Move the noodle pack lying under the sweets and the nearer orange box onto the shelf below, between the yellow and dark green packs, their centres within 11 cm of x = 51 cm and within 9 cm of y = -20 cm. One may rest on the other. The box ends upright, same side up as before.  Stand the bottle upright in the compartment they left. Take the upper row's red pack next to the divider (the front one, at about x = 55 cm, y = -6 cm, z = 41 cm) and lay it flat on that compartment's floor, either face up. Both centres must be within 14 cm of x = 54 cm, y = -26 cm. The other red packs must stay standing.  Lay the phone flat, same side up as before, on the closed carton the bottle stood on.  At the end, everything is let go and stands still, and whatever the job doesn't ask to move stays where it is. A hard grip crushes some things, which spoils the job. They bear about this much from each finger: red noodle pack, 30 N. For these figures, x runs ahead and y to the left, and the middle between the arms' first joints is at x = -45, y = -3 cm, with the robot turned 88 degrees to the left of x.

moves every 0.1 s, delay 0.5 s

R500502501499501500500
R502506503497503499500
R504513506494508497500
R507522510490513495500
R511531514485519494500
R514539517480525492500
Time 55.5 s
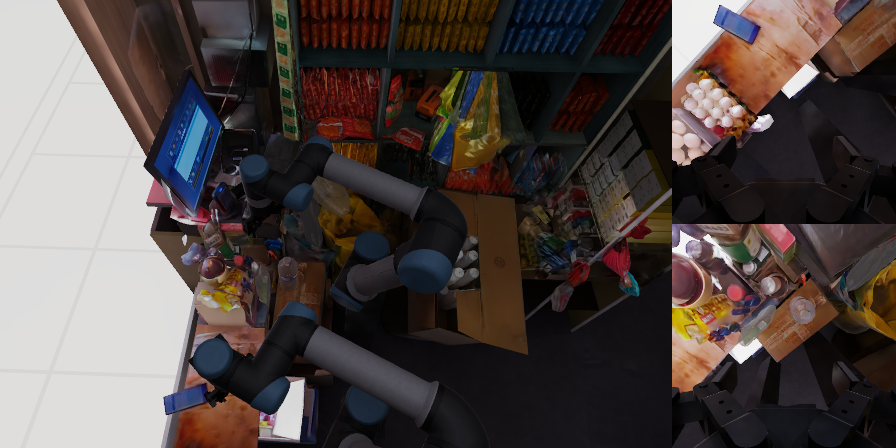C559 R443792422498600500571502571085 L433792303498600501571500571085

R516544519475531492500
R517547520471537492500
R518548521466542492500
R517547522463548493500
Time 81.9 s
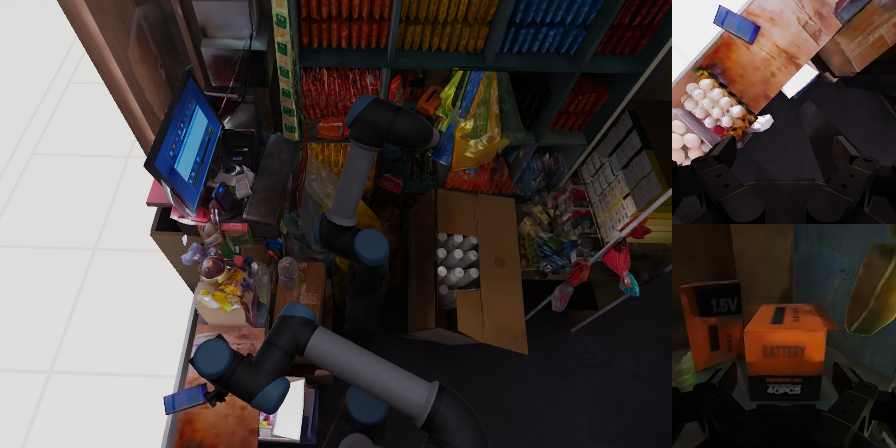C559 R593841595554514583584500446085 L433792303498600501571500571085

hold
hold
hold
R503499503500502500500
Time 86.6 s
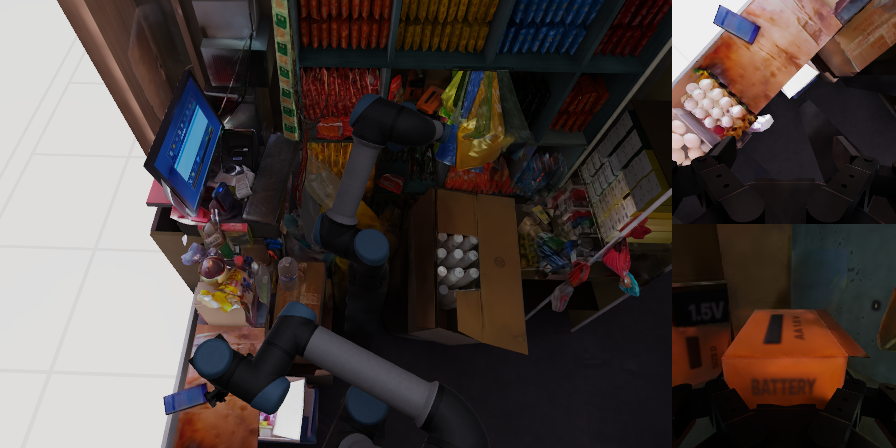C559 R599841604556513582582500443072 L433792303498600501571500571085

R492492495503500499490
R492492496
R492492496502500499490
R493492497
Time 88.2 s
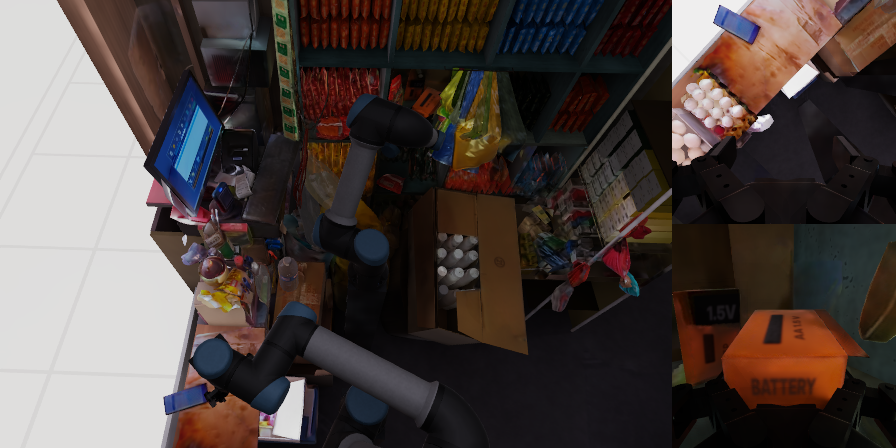C559 R595841600557506582582500443072 L433792303498600501571500571085

R497492500
R497492500
R497492500
R498492500
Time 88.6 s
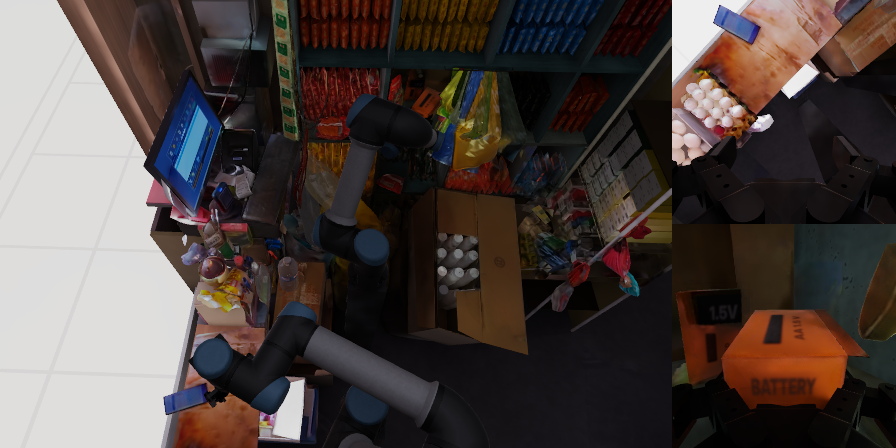C559 R594841599557506582582500443072 L433792303498600501571500571085

R498494500
R499496500
hold
hold
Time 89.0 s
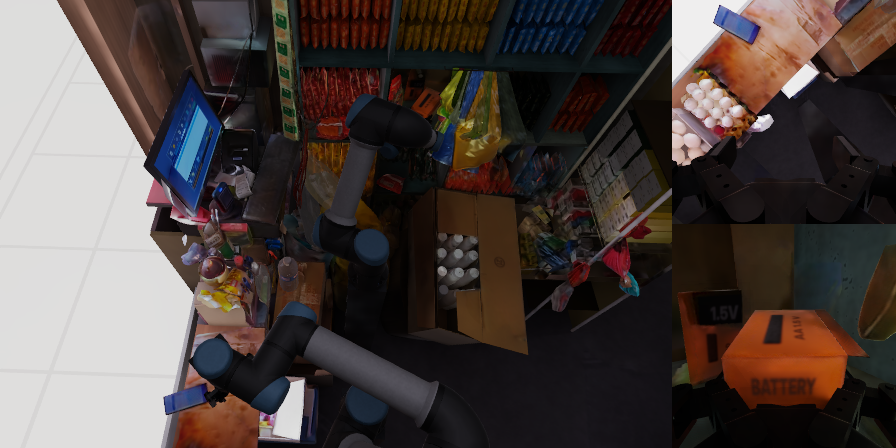C559 R593840599557505582582500443072 L433792303498600501571500571085

hold
hold
hold
hold
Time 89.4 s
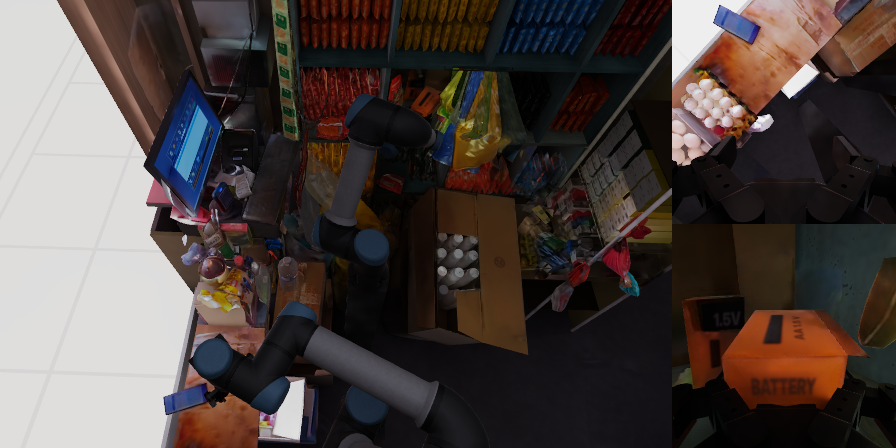C559 R593838599557504582582500443072 L433792303498600501571500571085

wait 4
R499501495500498499490
R492500483501493498490
R482498465502486496490
R471494448503480494490
R463492439503478493490
R464492444502480493490
R472493458502486495490
R481495473501491496490
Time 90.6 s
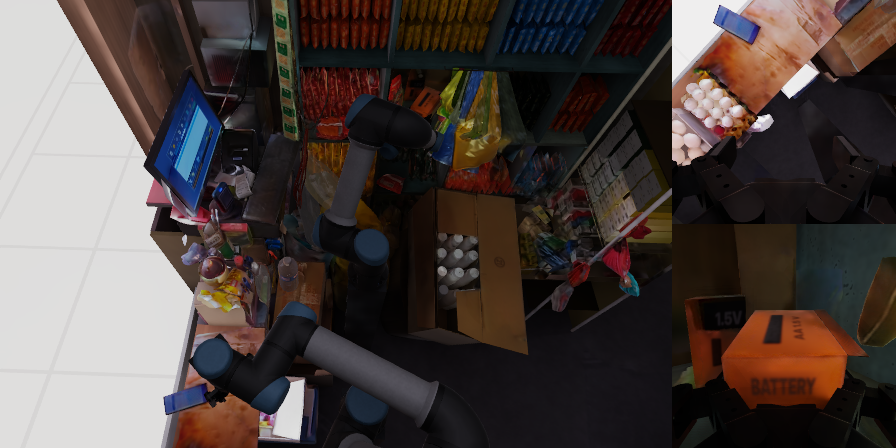C559 R592839597555504583584500445072 L433792303498600501571500571085

R490496485501495498490
R495496493
R498496496
R499496498
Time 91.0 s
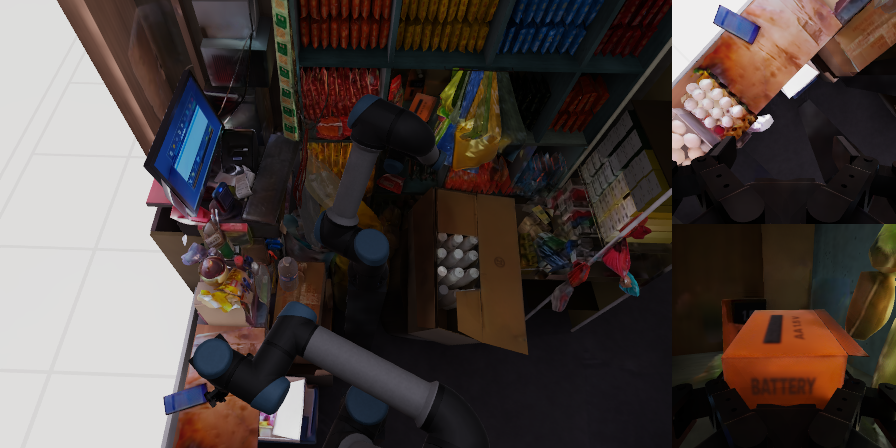C559 R585838585540500591591497460072 L433792303498600501571500571085

R500497499
R501498500
hold
hold
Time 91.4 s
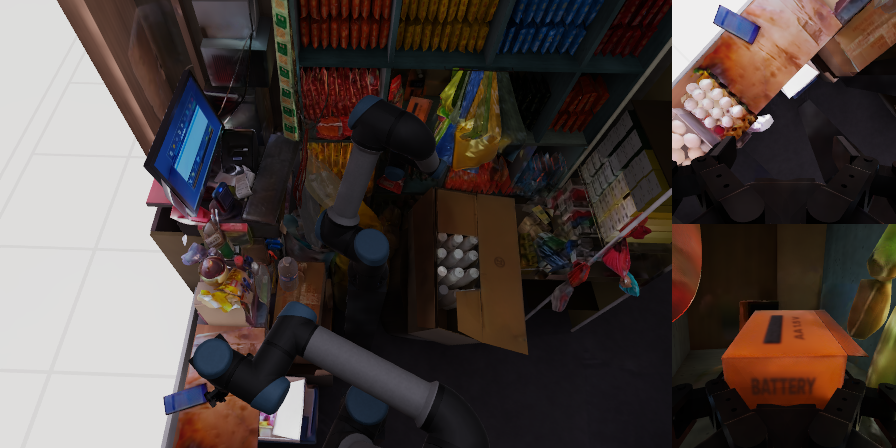C559 R581838580535499594594495465072 L433792303498600501571500571085

R500500494
R499499475499499499490
R495497449499498498490
R487497422499496498490
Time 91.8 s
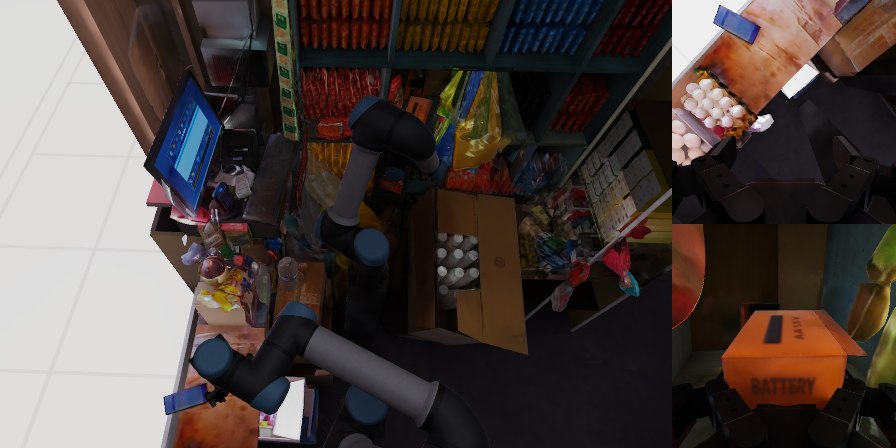C559 R581837580535498594594495465072 L433792303498600501571500571085

R476497400498495497490
R463499389498494497490
R452501390498494497490
R448503403498494497490
R453504425499496498490
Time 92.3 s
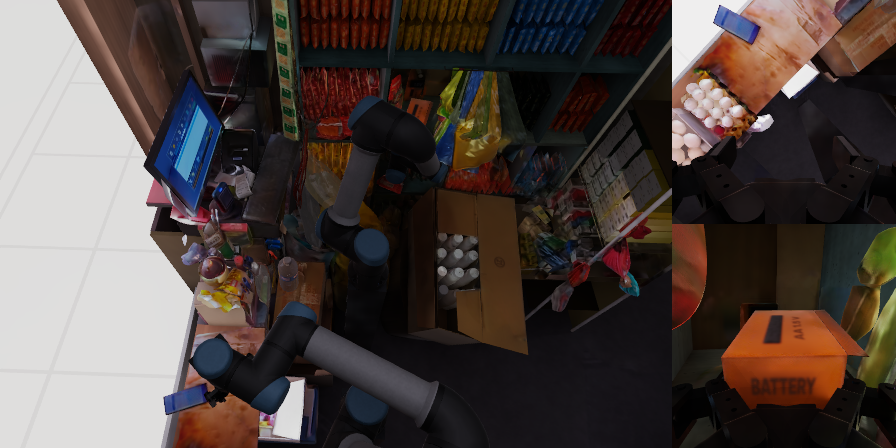C559 R581836576534498594594494466072 L433792303498600501571500571085

R466504451499497499490
R478503472
R488502486
R494502494
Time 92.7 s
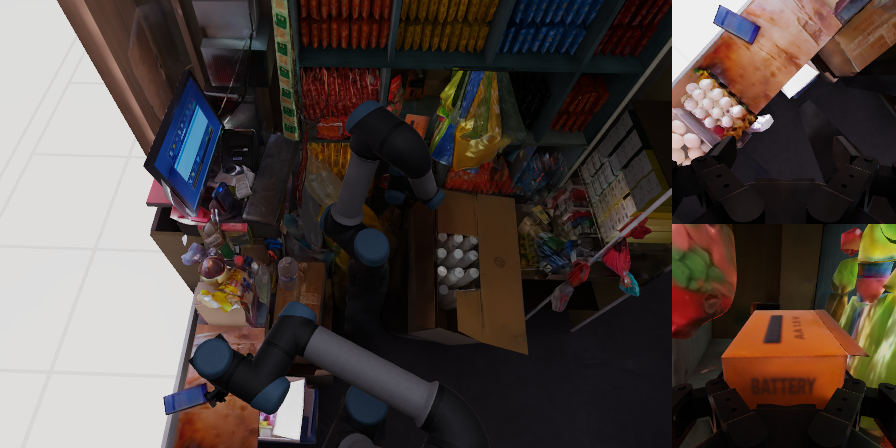C559 R574835549530499596595491470072 L433792303498600501571500571085

R497502497
R499502499
hold
hold
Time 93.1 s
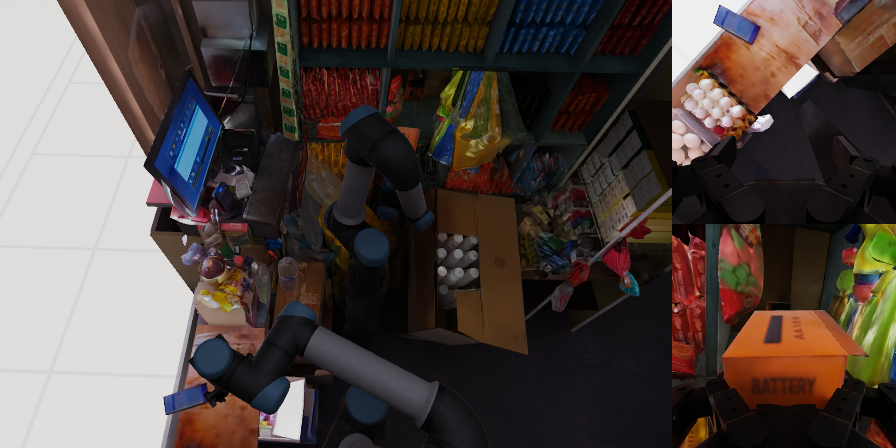C559 R565836535527499596596489473071 L433792303498600501571500571085

hold
R500506501
R500520502497499502490
R498540503494499504490
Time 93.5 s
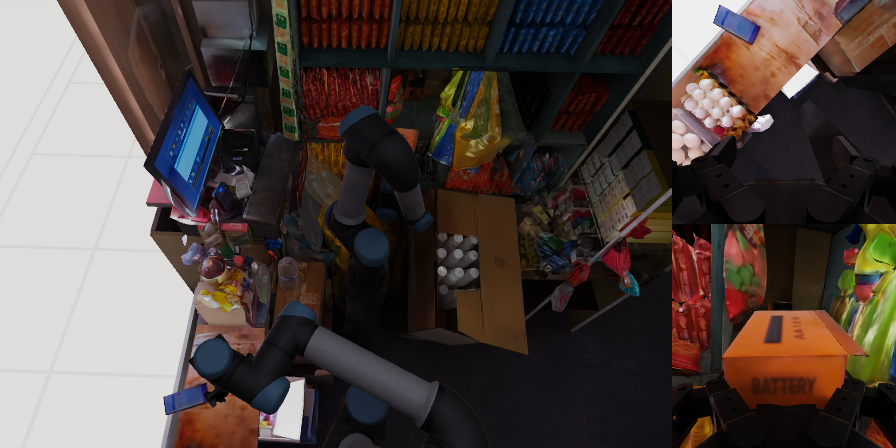C559 R564836534526499596596489474071 L433792303498600501571500571085

R495562503490498507490
R491583502487497509490
R485598499485496510490
R479605495484495511490
R474603492485494511490
R472592490487495510490
R476571490490496508490
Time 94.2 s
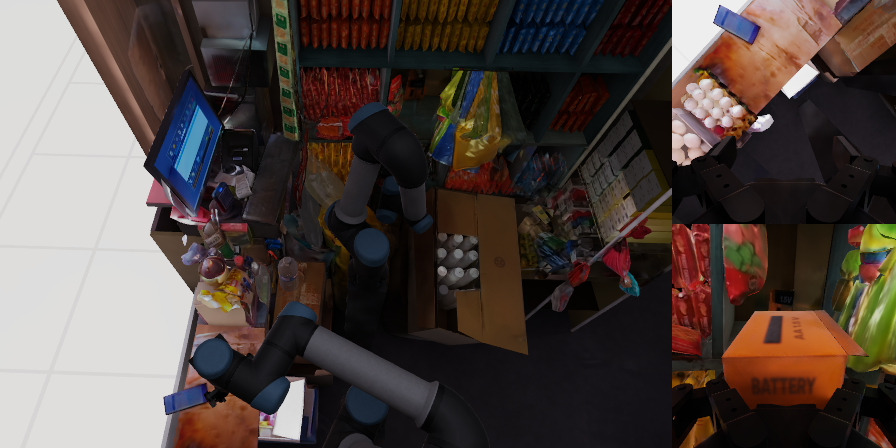C559 R563844534526504597596491475071 L433792303498600501571500571085

R482547493493497505490
R489528496496498503490
R493515498
R496507499
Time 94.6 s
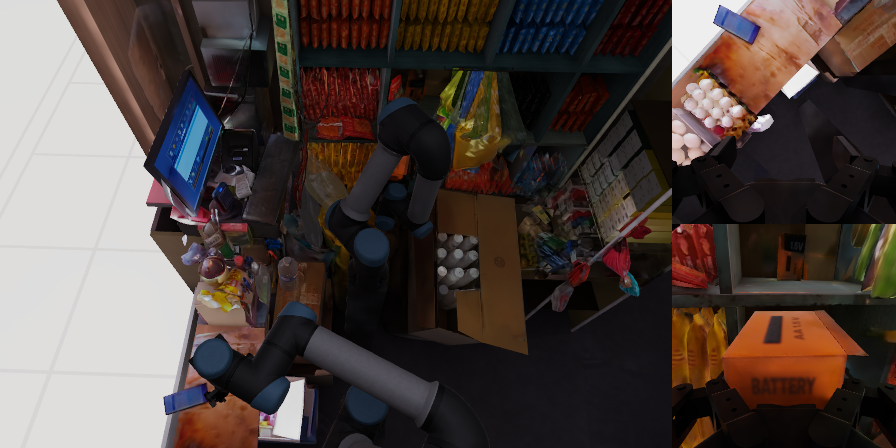C559 R559868533521519596598497479071 L433792303498600501571500571085

R498504500
R498502500
hold
hold
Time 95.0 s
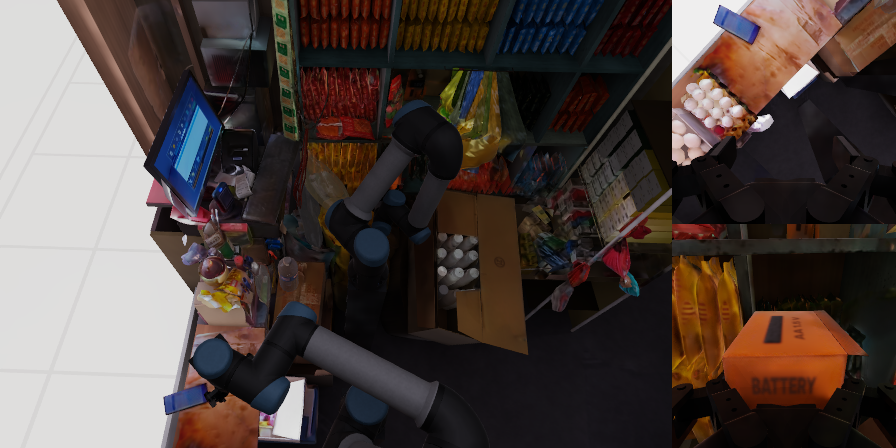C559 R555882531518526595598501481071 L433792303498600501571500571085

R502503504
R509511512499500500490
R518524525498499501490
R527538540496499501490
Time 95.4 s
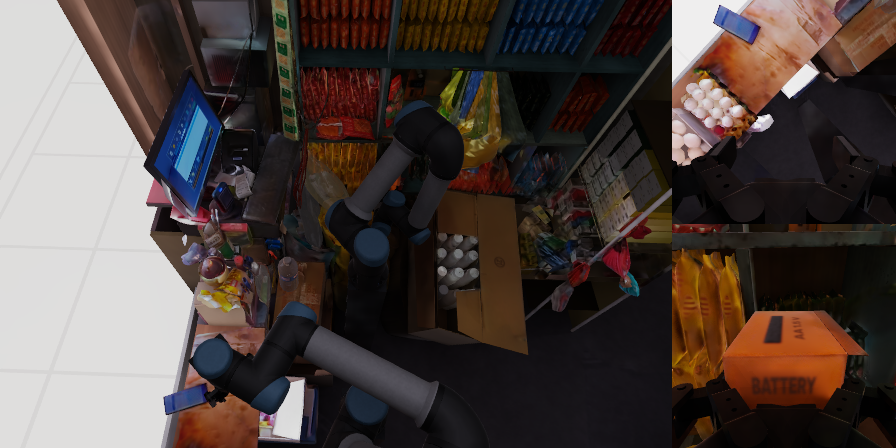C559 R554883531517527595598501482071 L433792303498600501571500571085

R534552555494499502490
R538563569492498502490
R537570581491498502490
R534574588490498501490
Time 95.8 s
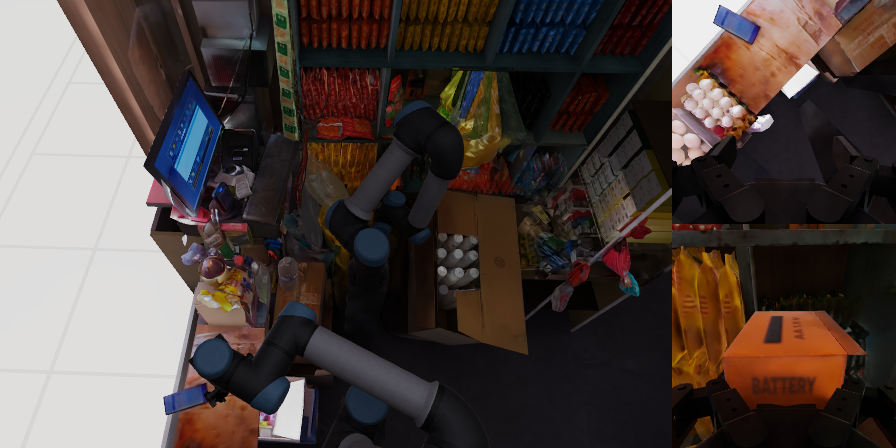C559 R555884532517527595598501482071 L433792303498600501571500571085

R527573591490497501490
R520569588490497500490
R512561581491497500490
R507550568492498500490
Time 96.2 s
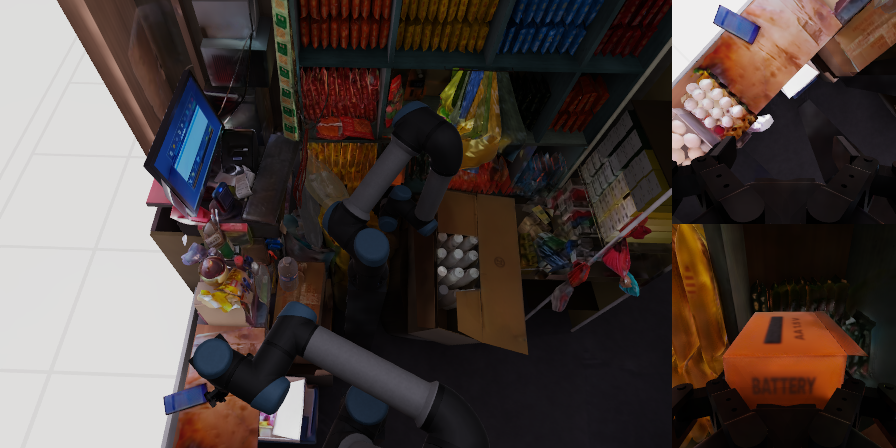C559 R562896544515531594599501483071 L433792303498600501571500571085

R503537551494499500490
R501524533496499500490
R500513519
R500506510
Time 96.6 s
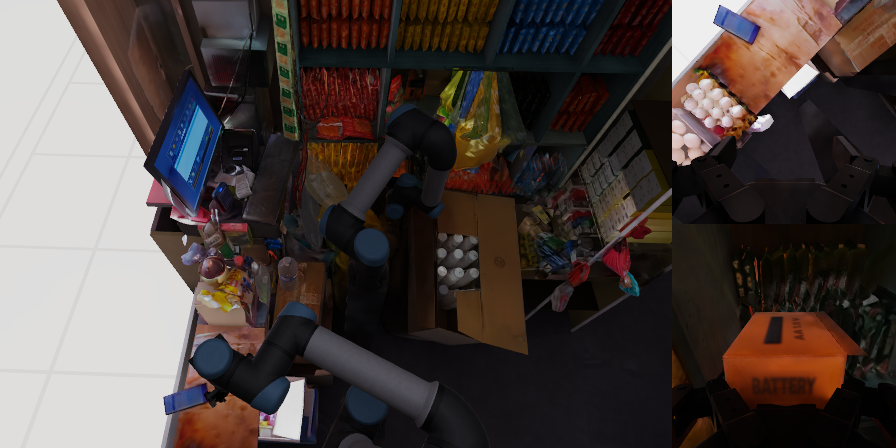C559 R569911563513538592599501485071 L433792303498600501571500571085

R501503504
R501501502
hold
hold
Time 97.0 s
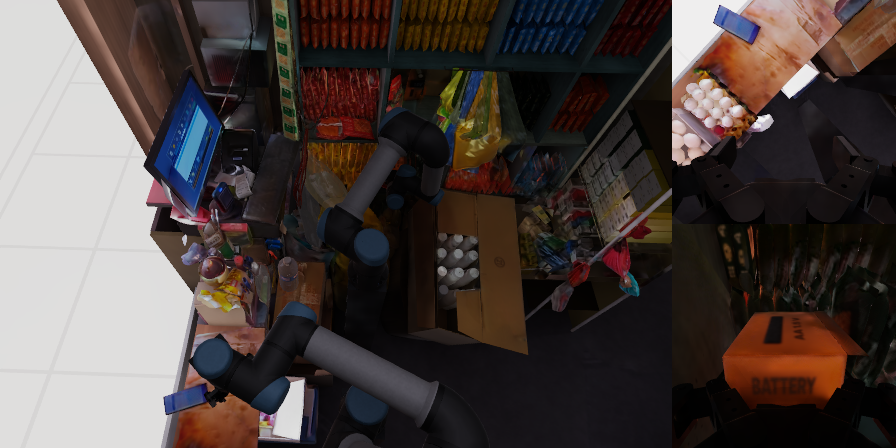C559 R571923579511543589599500487071 L433792303498600501571500571085

hold
hold
hold
R500505499
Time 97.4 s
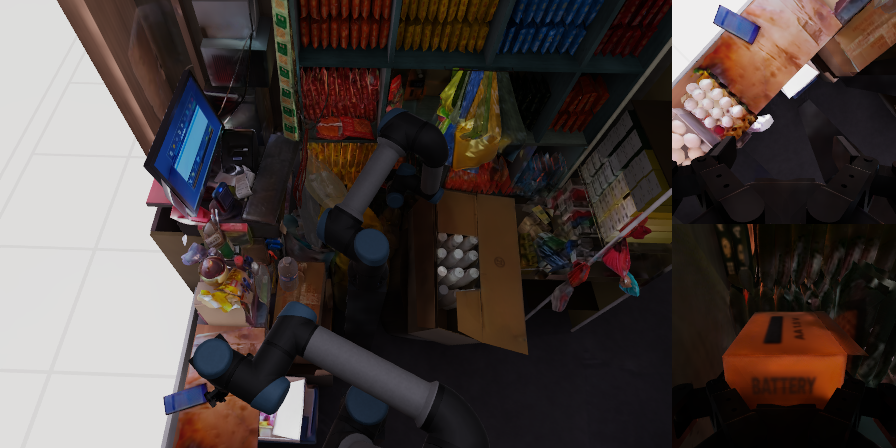C559 R571925581511544589599500488071 L433792303498600501571500571085

R500511499
R500513499
R500517499
R500519498
R500516498
R500517496
R500517494
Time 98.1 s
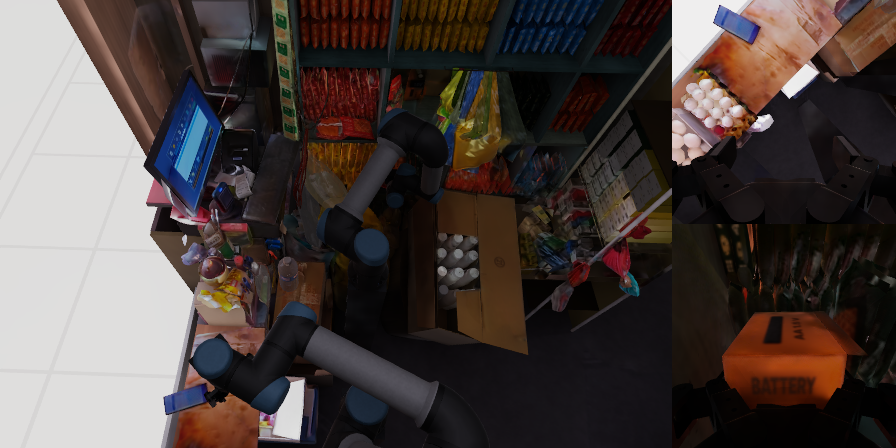C559 R571926581511544589599500488071 L433792303498600501571500571085

R500518490
R499520487
R499517488
R499514490
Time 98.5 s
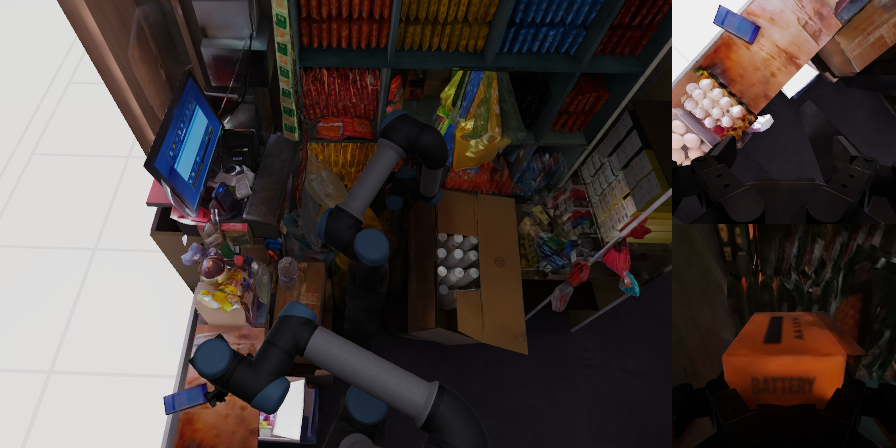C559 R571929580511544589599500488071 L433792303498600501571500571085

R499511491
R499508492
R499507493499501501514
R499507493499501501512
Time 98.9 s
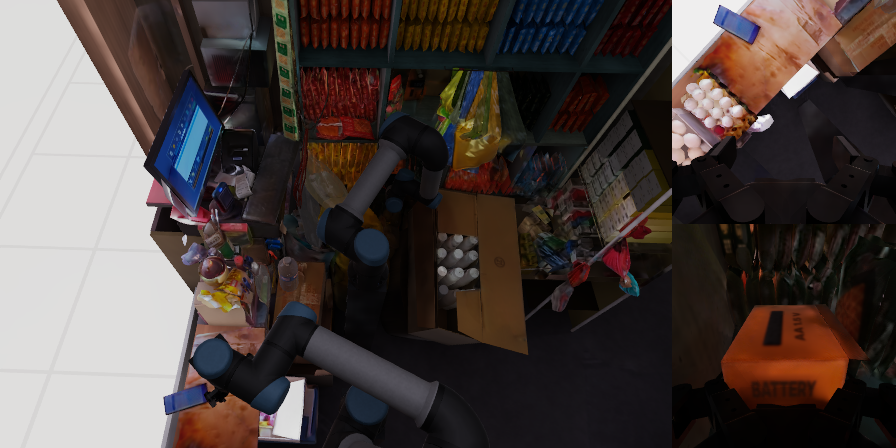C559 R571932580511543590599500488072 L433792303498600501571500571085

R499507494499501501512
R499507494499501501512
R499506494498501501512
R500505495
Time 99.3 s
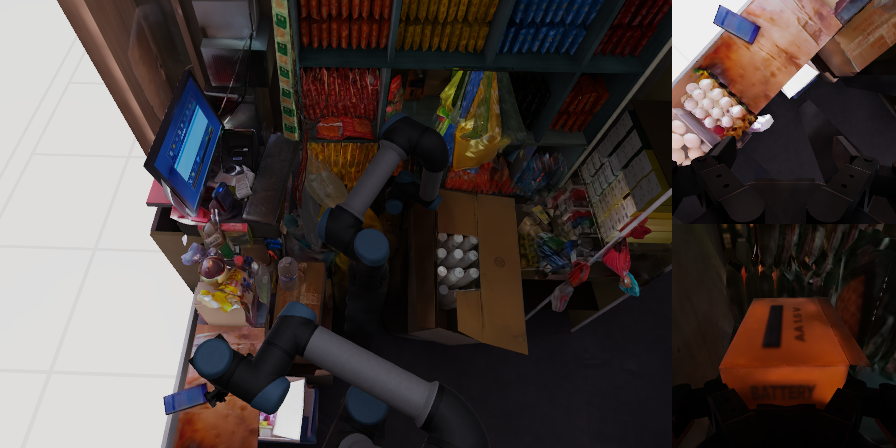C559 R571934579511543590599499488072 L433792303498600501571500571085

R500503496
R500502497
hold
hold
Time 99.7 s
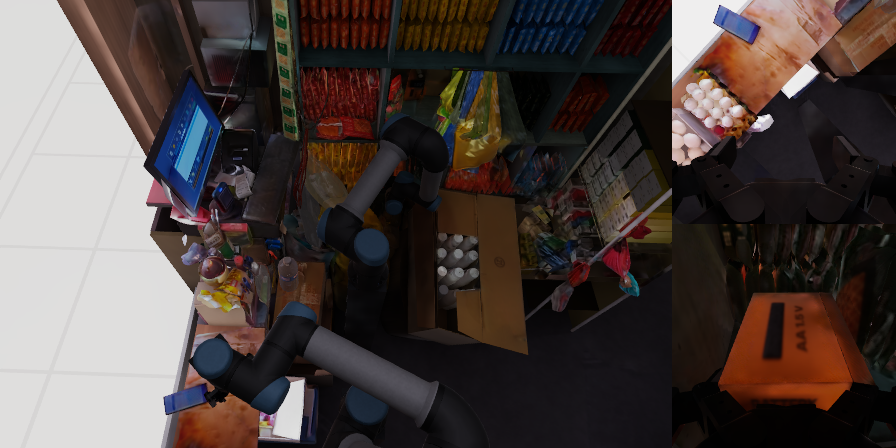C559 R570934578511543590599500488084 L433792303498600501571500571085

hold
hold
R500495497
R499492492
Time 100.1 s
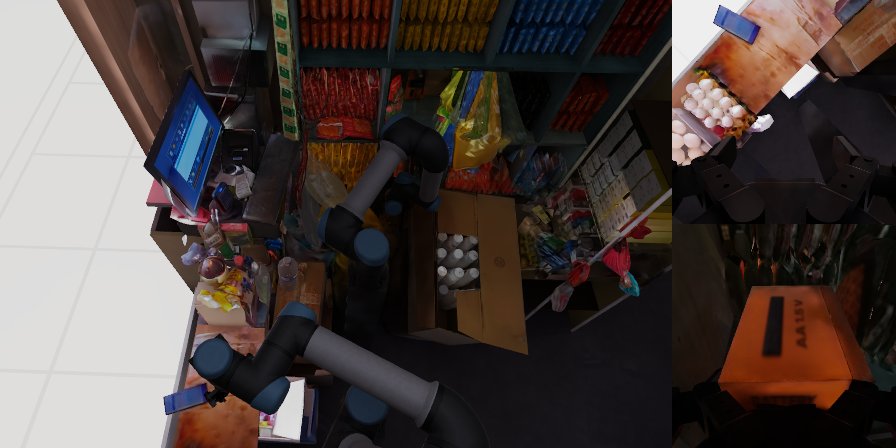C559 R570935577511544589599500487085 L433792303498600501571500571085

R498488487
R499486487
R499483487
R500481487
R500480486
R500479486
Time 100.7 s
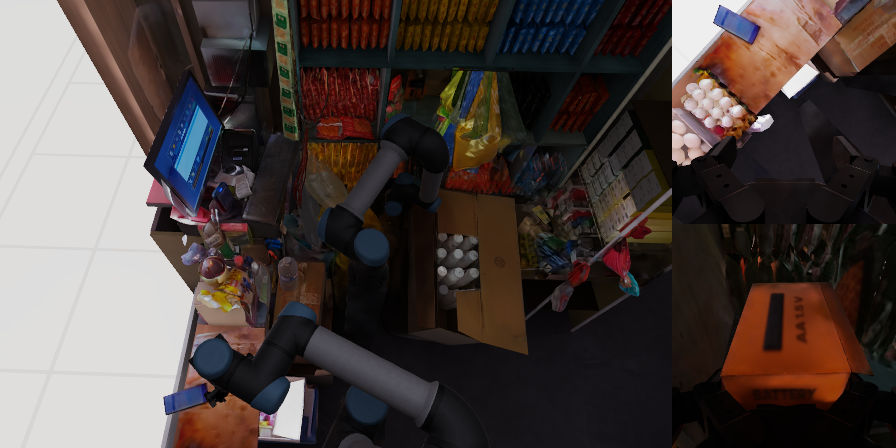C559 R570936576511545589599500487085 L433792303498600501571500571085

R500478486
R500482490
R500481490
R500481490
